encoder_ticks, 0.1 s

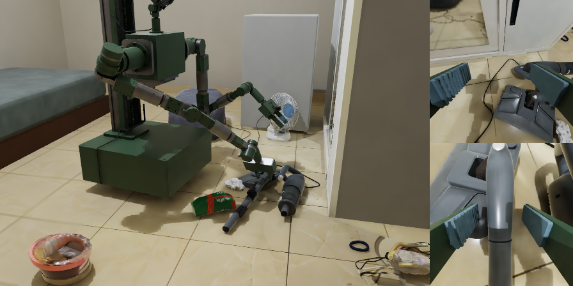R joints 152 -115 -109 10 50 42 -90, 605 142 74, 8 56 -82, 100 -7 5, 61. L joints -90 -86 106 -123 9 75 -16, 630 383 302, 74 -1 -67, 0 -100 2, 86. Torso joints 180. Base. Camera 1080 -1610 918, -37 86 -34, 92 40 0
3774,735,807,2162,2622,2523,1025,61,1026,1066,3249,649,2147,2907,1865,86,180,0,0,2048

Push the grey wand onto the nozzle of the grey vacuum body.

3776,732,805,2170,2626,2521,1025,60,1019,1067,3251,641,2146,2921,1865,86,176,0,0,2048
